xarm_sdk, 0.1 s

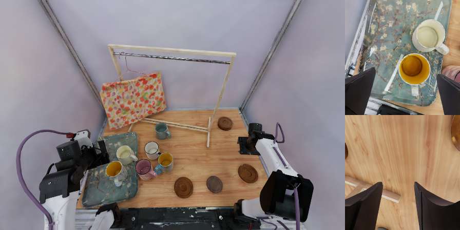R 328 -391 123, 30 -26 -92, -94 10 -34, 48. L 213 364 281, 72 21 -66, 28 -96 0, 90. Camera -55 1 873, 66 1 -75, -1 -100 -3
right.set_servo_cartesian([328.3, -391.4, 123.4, -159.7, -12.4, -100.5])
right.set_gripper_position(449)
left.set_servo_cartesian([213.0, 363.9, 281.0, 179.9, -48.8, 16.0])
left.set_gripper_position(850)

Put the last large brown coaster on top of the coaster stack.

right.set_servo_cartesian([296.3, -395.6, 121.9, -158.8, -11.6, -106.5])
right.set_gripper_position(457)
left.set_servo_cartesian([212.7, 363.7, 281.3, 179.9, -48.8, 16.0])
